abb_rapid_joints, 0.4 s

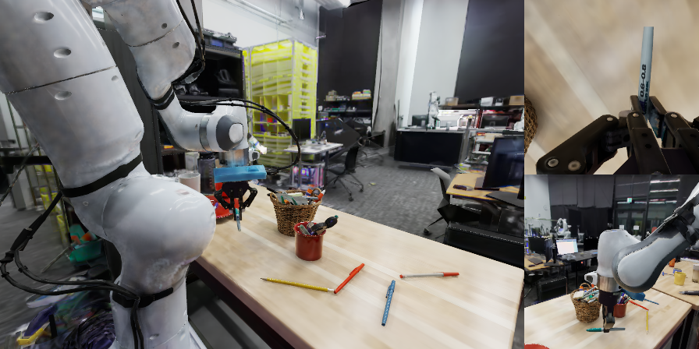R joints 15 -21 19 -157 9 139 -31, 328 211 93, 5 0 -100, -84 54 -4, 10. Camera -101 -386 409, 65 72 -24, 75 -67 0
MoveAbsJ [15.4,-21.3,18.9,-156.7,9.2,138.7,-30.9], vmax, fine, tool0;
g_MoveTo 9.7;

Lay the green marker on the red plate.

MoveAbsJ [16.1,-0.5,28.6,-135.0,1.1,135.1,-8.5], vmax, fine, tool0;
g_MoveTo 0.0;
